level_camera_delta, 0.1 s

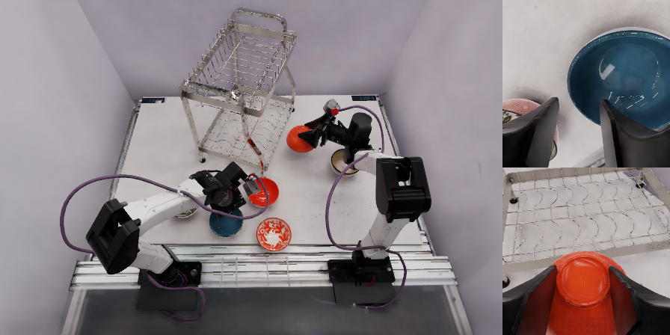R 167 772 622, -85 7 52, 52 1 85, 48. L -128 870 373, 9 95 29, 49 21 -85, 40. Camera 949, -2 86 52, 100 3 0

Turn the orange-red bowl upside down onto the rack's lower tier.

R482497517500497500458 L501485474501503498501
